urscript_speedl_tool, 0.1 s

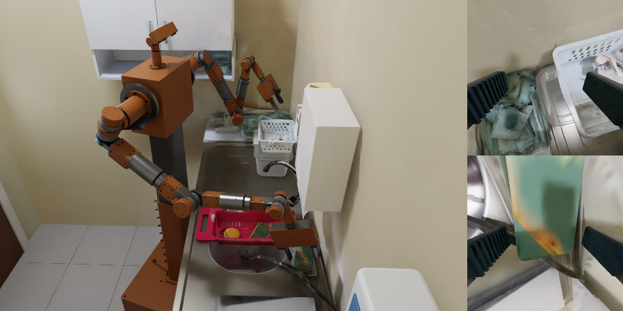R 259 1075 898, 34 94 -8, 90 -35 -24, 88. L 247 878 1778, 55 81 -19, -34 0 -94, 88. Camera 1306, 0 56 83, 100 0 0

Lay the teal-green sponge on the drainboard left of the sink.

speedl(in_tool([0.003, -0.012, 0.059, 0.00, 0.00, 0.00]), a=5) # right
rq_move(0) # right
speedl(in_tool([0.000, 0.000, 0.000, 0.00, 0.00, 0.00]), a=5) # left
rq_move(0) # left
